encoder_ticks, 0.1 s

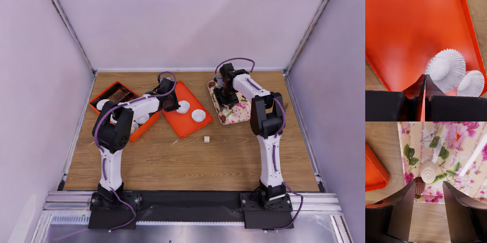R joints 15 131 109 -54 0 -3, 453 -182 50, 23 7 -97, 31 -95 1, 43. L joints -28 117 80 -14 -6 -37, 447 68 67, 61 -20 -76, 9 -94 32, 2. Camera -192 11 952, 53 2 -85, 1 -100 -2
2216,3540,3285,1438,2044,2016,43,1725,3381,2963,1889,1978,1627,2

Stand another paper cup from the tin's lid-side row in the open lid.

2217,3548,3237,1497,2039,2006,44,1725,3416,2946,1941,1979,1627,2
